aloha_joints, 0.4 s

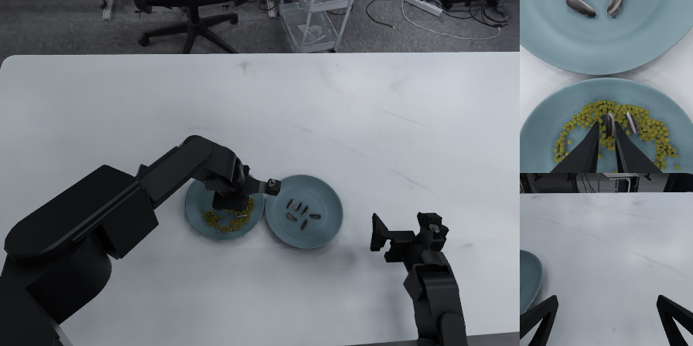R joints 7 12 -8 -105 -14 3 32, 425 -303 72, 92 -3 -38, -3 -100 0, 99. L joints 65 -14 -84 51 43 -59 -43, 497 34 26, -5 -26 -96, -98 20 -1, 15. Camera 203 55 755, 45 -8 -89, -7 -100 6
[1.134, -0.237, -1.472, 0.892, 0.751, -1.027, -0.745, 0.15, 0.122, 0.209, -0.146, -1.831, -0.239, 0.055, 0.555, 0.99]

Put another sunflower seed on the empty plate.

[1.116, -0.231, -1.478, 0.886, 0.740, -1.023, -0.737, 0.14, 0.122, 0.209, -0.146, -1.831, -0.239, 0.055, 0.555, 0.99]
